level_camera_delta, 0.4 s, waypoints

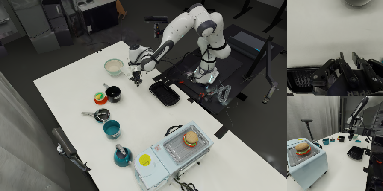R -52 1134 1008, 2 100 -5, -54 5 84, 30. Camera 1219, 0 79 62, 100 0 0

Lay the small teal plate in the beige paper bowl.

R485517662528480518499
